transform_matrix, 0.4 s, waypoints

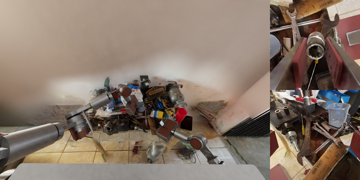R 428 -152 178, 64 63 -44, 72 -69 5, 84. L 525 -15 173, -10 -41 -91, -97 25 0, 20. Base. Camera 61 0 881, 73 1 -68, 1 -100 -1
right matrix: 0.270 0.721 0.638 0.428 0.347 -0.691 0.635 -0.152 0.898 0.050 -0.437 0.178; gripper: 0.084
left matrix: -0.226 -0.969 -0.100 0.525 -0.880 0.247 -0.406 -0.015 0.418 -0.003 -0.908 0.173; gripper: 0.020
base: 0.000 0.000 0.000

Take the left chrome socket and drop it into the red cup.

right matrix: 0.110 0.754 0.648 0.492 0.404 -0.629 0.664 -0.059 0.908 0.188 -0.373 0.163
left gripper: 0.003
base: 0.000 0.000 0.003
